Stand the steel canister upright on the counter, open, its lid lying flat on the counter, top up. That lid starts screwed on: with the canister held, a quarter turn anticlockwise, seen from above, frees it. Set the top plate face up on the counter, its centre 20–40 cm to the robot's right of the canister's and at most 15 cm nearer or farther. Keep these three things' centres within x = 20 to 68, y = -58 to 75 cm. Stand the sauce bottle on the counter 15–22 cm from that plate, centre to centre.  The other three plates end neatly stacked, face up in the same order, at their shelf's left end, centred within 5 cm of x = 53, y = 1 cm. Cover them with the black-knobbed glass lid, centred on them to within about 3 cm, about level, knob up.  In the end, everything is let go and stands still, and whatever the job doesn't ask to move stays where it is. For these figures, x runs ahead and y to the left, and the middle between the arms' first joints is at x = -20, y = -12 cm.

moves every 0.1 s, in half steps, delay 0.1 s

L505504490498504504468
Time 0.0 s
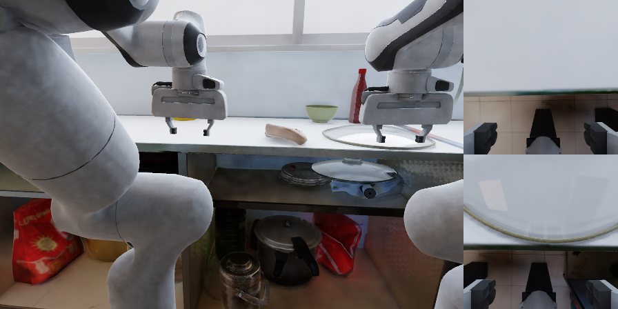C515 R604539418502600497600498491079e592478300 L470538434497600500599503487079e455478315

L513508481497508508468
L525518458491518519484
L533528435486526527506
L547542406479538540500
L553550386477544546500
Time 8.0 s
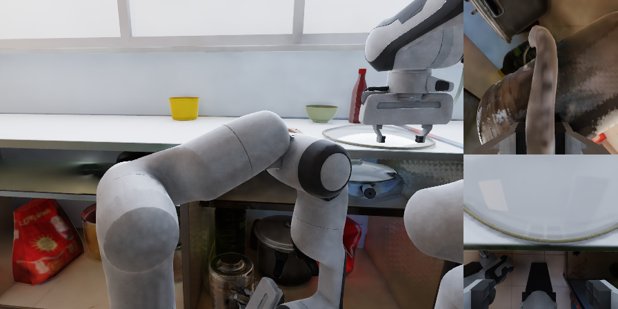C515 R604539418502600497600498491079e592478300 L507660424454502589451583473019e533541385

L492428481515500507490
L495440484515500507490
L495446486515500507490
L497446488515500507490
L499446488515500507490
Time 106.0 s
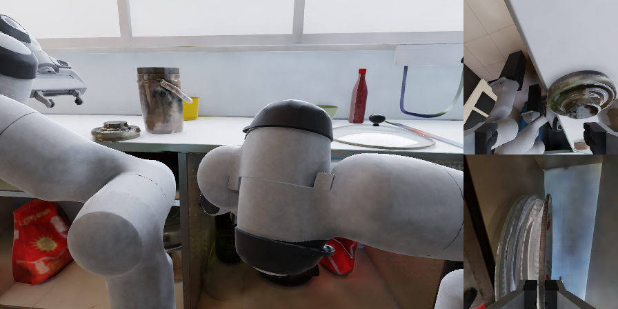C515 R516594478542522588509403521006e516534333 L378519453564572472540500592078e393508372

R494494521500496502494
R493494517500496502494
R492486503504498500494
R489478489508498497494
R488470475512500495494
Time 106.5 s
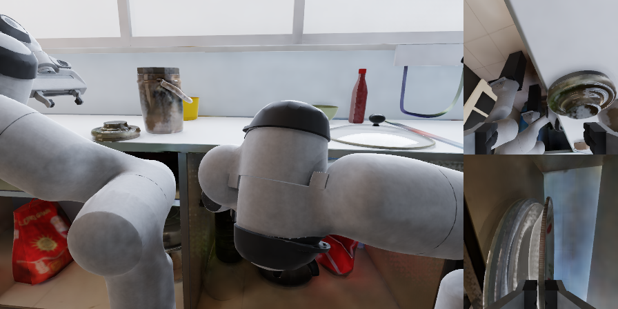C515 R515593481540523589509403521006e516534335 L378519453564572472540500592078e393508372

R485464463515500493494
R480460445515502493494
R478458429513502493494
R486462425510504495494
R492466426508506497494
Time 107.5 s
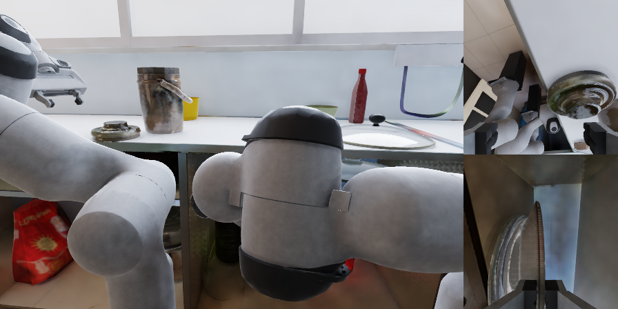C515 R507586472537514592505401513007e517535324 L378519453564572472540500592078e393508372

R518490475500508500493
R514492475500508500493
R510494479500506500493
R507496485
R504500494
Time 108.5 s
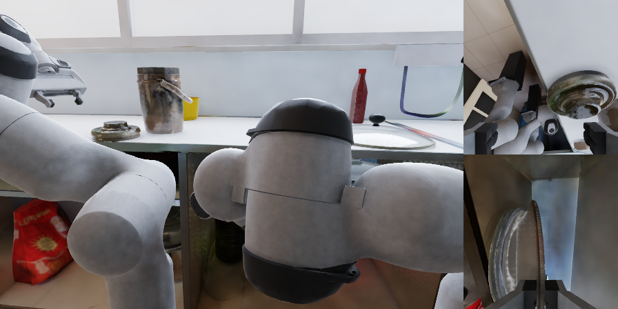C515 R510585469541514590506401512007e518533321 L378519453564572472540500592078e393508372

R500504506
R500504506
R500504506
R498504504
R496504504
R494504502
R494502502
R494502502
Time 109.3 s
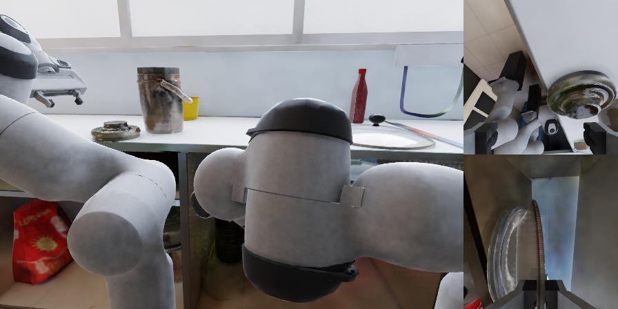C515 R510585469541514590506401512007e518533322 L378519453564572472540500592078e393508372

R496510504498498500493
R497516508
R499522510
R501526512498498502493
R503526514
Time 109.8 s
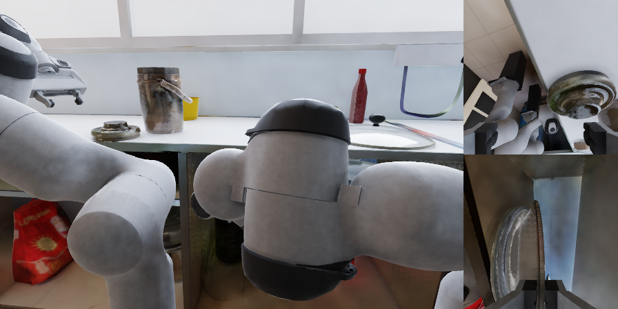C515 R510586470541515590506401514007e517533323 L378519453564572472540500592078e393508372

R503526514498498502494
R501520512498498502529
R499514510500496502529
R496508506500496502526
R496508504
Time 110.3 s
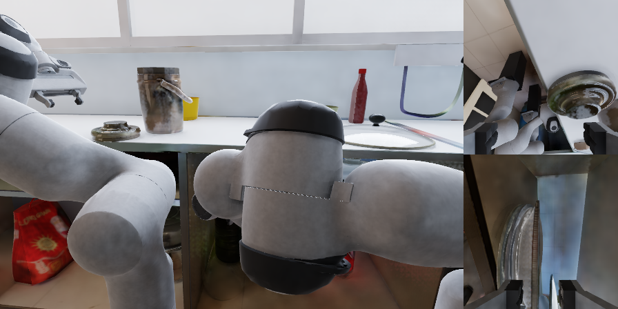C515 R511589471542516589506401515034e517533325 L378519453564572472540500592078e393508372

R496508502
R496508502
R498506502
R503508508
R505508512
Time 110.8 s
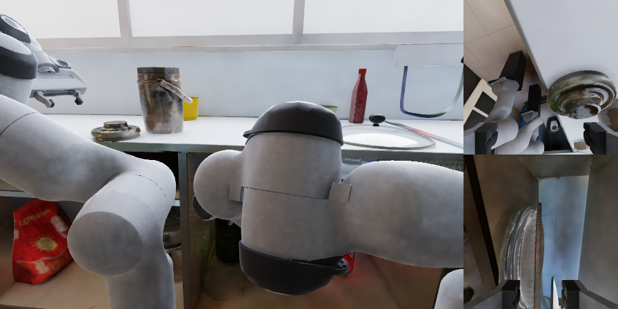C515 R511590471541517590506401516036e517534325 L378519453564572472540500592078e393508372

R507510515
R508510519
R505508514
R501506508
R498504502502500504464
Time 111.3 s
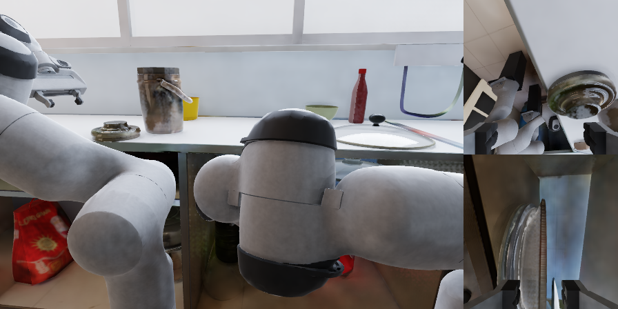C515 R512591474540517590505401516036e516536327 L378519453564572472540500592078e393508372

R496502500502500504464
R496502498502500504480
R498496500504502502490
R500492502504502502490
R500490502504502500490
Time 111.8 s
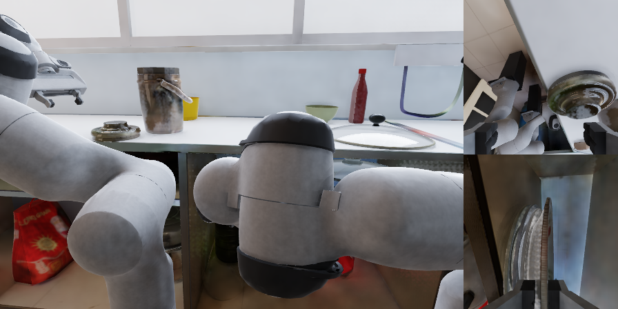C515 R512593474540517590507402516010e516537328 L378519453564572472540500592078e393508372

R500490502
R500476496
R497462492
R497450486506502498490
R494444480506502496490
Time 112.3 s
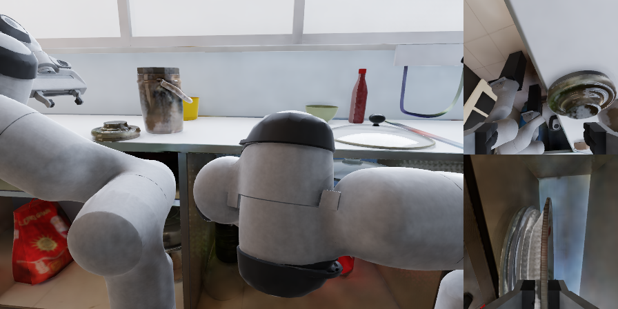C515 R512591475540517590508401515010e516537328 L378519453564572472540500592078e393508372

R496456478
R500470476
R506484479498502494490
R511488481496502494490
R511488483496502494490
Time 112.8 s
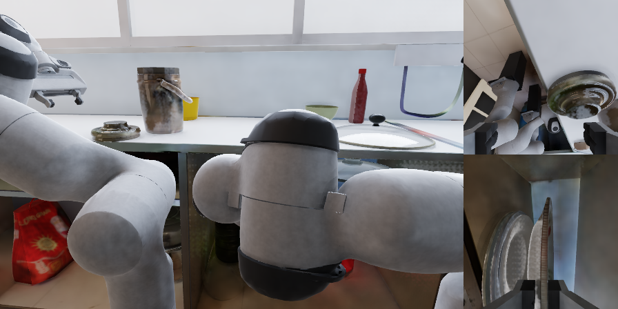C515 R510586474539514591508401512010e516536326 L378519453564572472540500592078e393508372

R511488483496502494490
R511490483496502496490
R507492485
R503494490
R502498496
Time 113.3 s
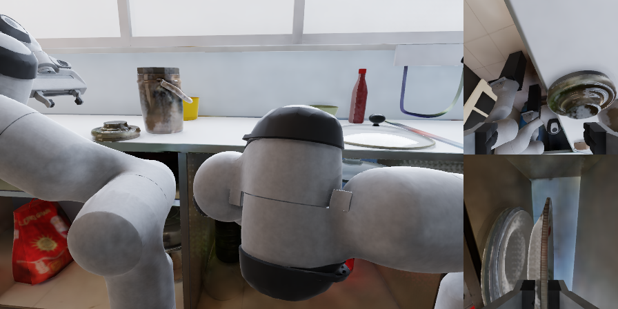C515 R511585472540514590506401513010e517535324 L378519453564572472540500592078e393508372

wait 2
R498502504
R498502504
R498502504
R498502504
R498502504
R498502504
R498502504
R497502488
R498504470502496500490
R495504432502494500490
R496506396502490500490
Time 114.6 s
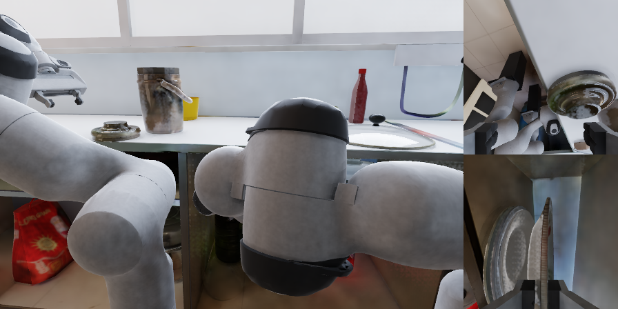C515 R511585471540515590506401514010e518533322 L378519453564572472540500592078e393508372

R495506356502486502490
R499502332502484502490
R502492321502482504490
R508486321500482506490
R511474327500482506490
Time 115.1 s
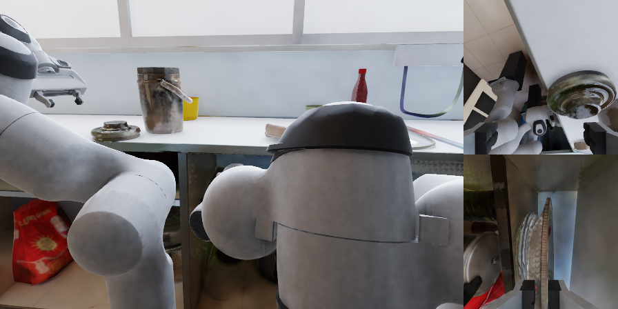C515 R507586446532513594502401514010e526532301 L378519453564572472540500592078e393508372

R511466331498482506490
R511454335498480506490
R510446339496478506490e657438384
R508438341496476506490e673436398
R506434345496476504490
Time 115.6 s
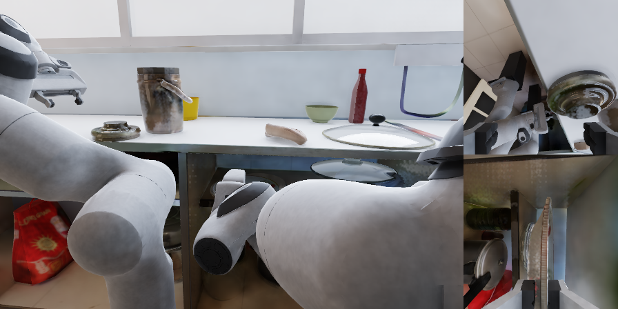C515 R505579416517512598501401512010e548525277 L378519453564572472540500592078e393508372

R503426355496476502490
R500420366494478500490
R495410388494480500490
R489404407494482498490
R481390437494484498490
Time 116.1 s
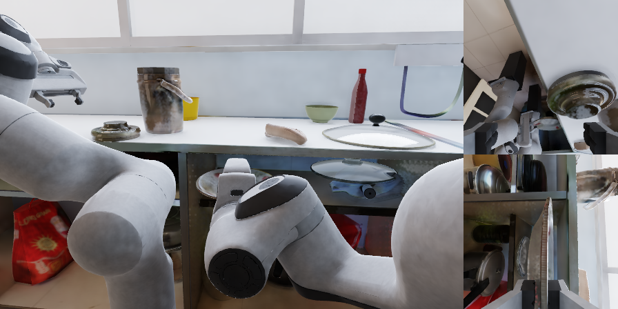C515 R501563390500512599501401512010e578516265 L378519453564572472540500592078e393508372

R473380462494486498490
R469372494496490498490
R465368519496492500490
R470380548498494500490
R471394568498492500490
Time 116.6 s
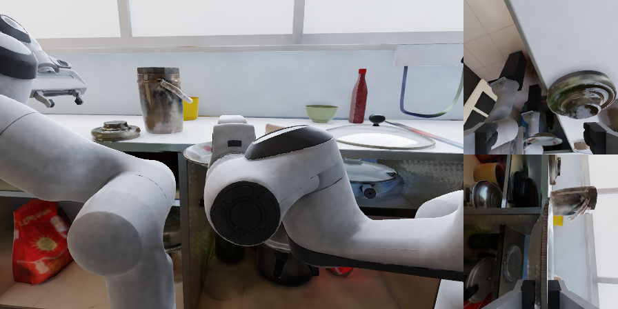C515 R498541386493513599499401513010e590509267 L378519453564572472540500592078e393508372

R482422602498492500490
R490442627498492500490
R499464646496494500490
R502478656496496500491
R500496650496494502491e324524562
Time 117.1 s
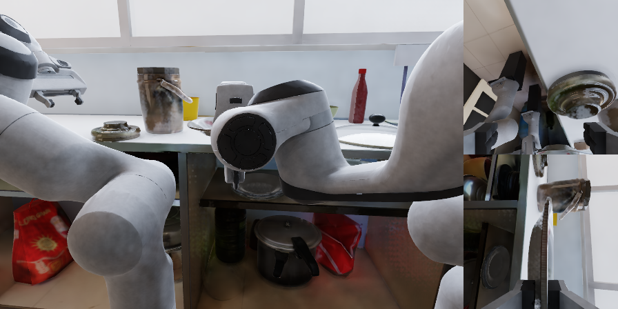C515 R499529406492514599498401514010e577505272 L378519453564572472540500592078e393508372

R493510643496494504491e321540572
R485524621498494504491
R478532600500494504491
R473530566504494504491
R471526542506494504491
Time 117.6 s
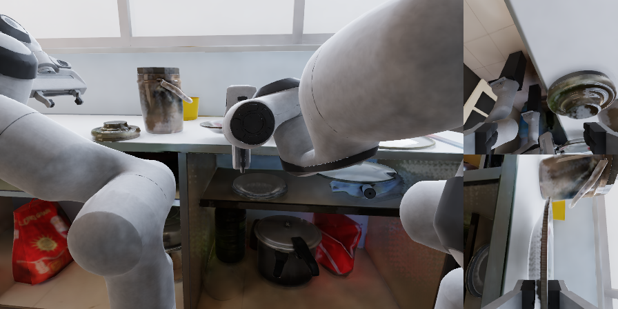C515 R502533432493520598498402520010e550507285 L378519453564572472540500592078e393508372

R471522518508494503491
R472522506508494503491
R476522498508494505491
R478524498506494506491
R482516497507494508491
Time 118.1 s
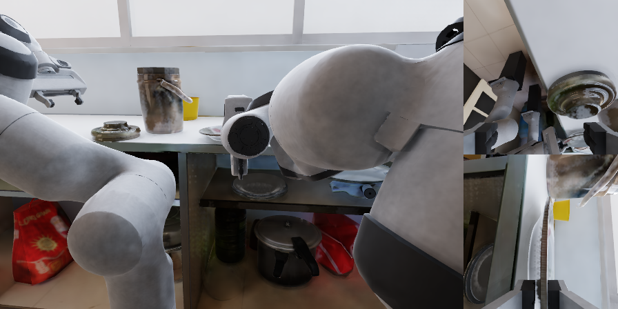C515 R501539436493519598496402519009e540515289 L378519453564572472540500592078e393508372

R484510499505494508491
R486504499505496508491
R488502499502496506491
R488502499503496508491
R488502499503496508491
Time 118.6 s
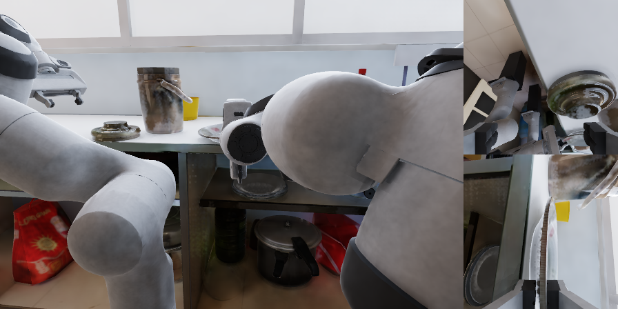C515 R500540436492518598496402517009e538519288 L378519453564572472540500592078e393508372

R490500499502496506491
R494500498
hold
hold
hold
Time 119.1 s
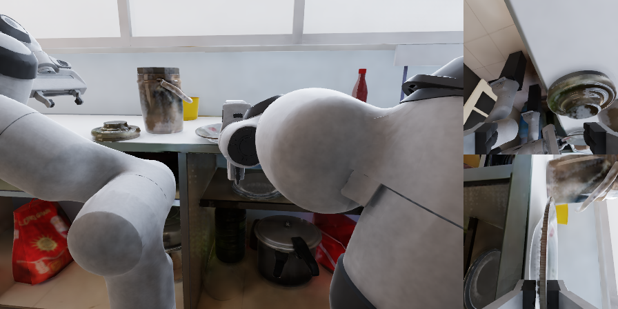C515 R499541436490516598498401516009e536522288 L378519453564572472540500592078e393508372

hold
hold
hold
R502498500498500500519
R502498500498500500519
R502498500498500500518
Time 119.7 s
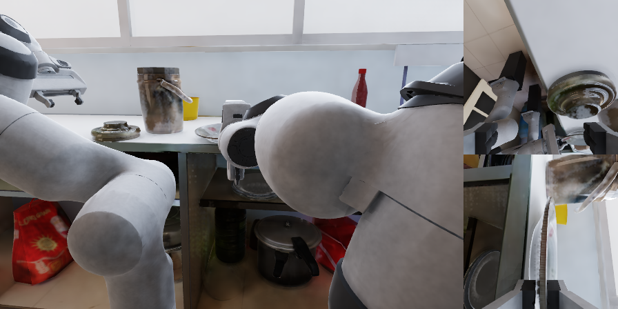C515 R499540436490516598499401516018e536523288 L378519453564572472540500592078e393508372

hold
R500508498
R500508498
R500508498
R500508498
R500508498
R500508498
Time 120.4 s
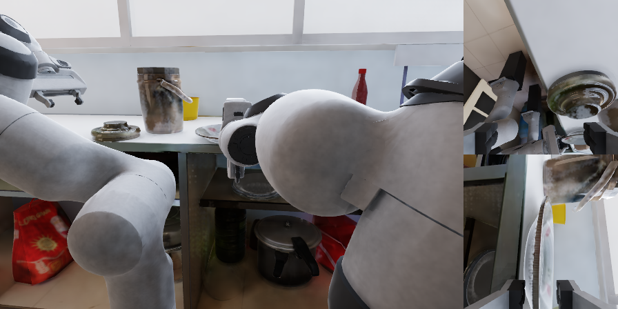C515 R499539436490515598499401515027e536523288 L378519453564572472540500592078e393508372

R500508498
R501506482
R503504466
R506502447
R511500433502504502500
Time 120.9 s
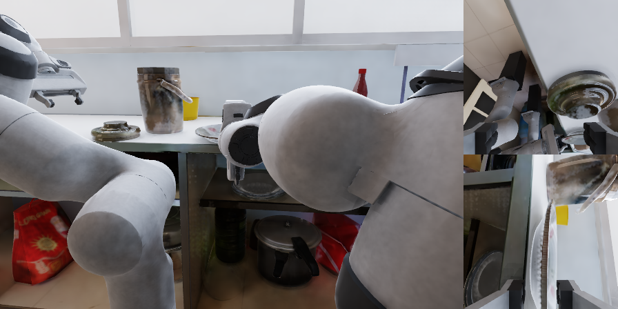C515 R498541434488517598499402517027e538521287 L378519453564572472540500592078e393508372

R515506441503510512540
R518516452504514522540
R522540476503526542538
R524562496505534560516
R527590516506542574505
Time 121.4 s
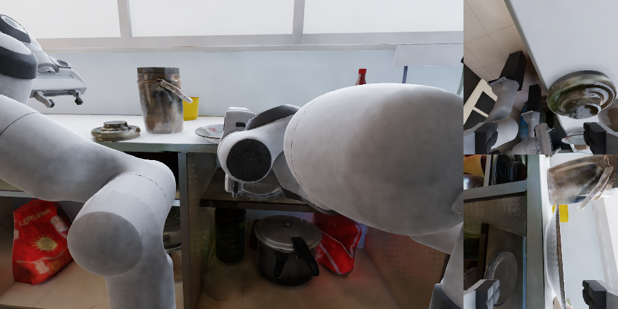C515 R500546425492517598510402518074e546520279 L378519453564572472540500592078e393508372

R530604530510544581500
R536614551515548587500
R541620569519550591500
R543618587521548589500
R540616597521544587500
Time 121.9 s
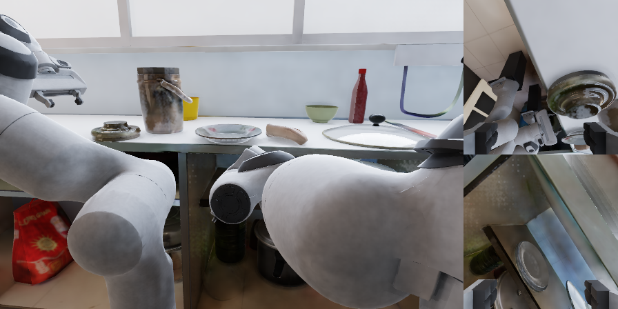C515 R506569429510521597560421511076e540529281 L378519453564572472540500592078e393508372

R538602601516536581500
R536592604512530575500
R536580608506518572500
R539574611500512572500
R543566611495506567500
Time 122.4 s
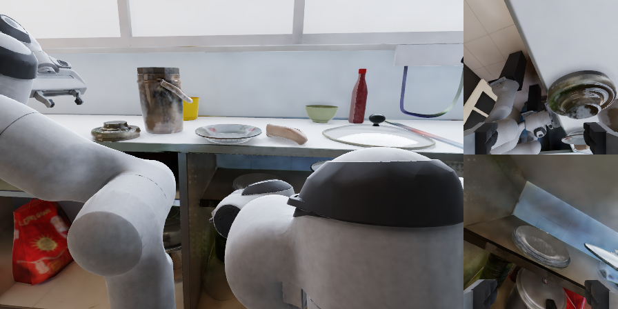C515 R513589443519527594590457494076e527540295 L378519453564572472540500592078e393508372

R545562611493504563500
R540554597494502555500
R533548586494502549500
R523540566495502539500
R516534551496502530500
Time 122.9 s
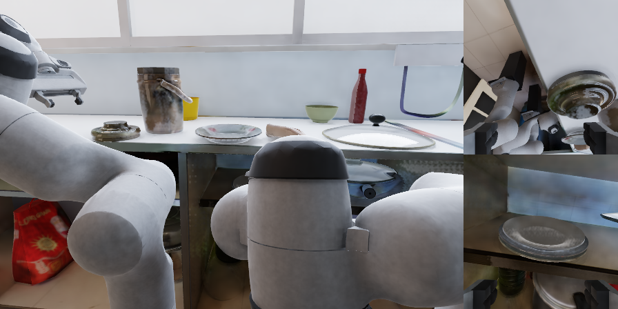C515 R521599459509538592599489495076e517542316 L378519453564572472540500592078e393508372

R509524533498502520500
R504516520499502514500
R501512514501502510500
R503510510501502508500
R505510510501502508500
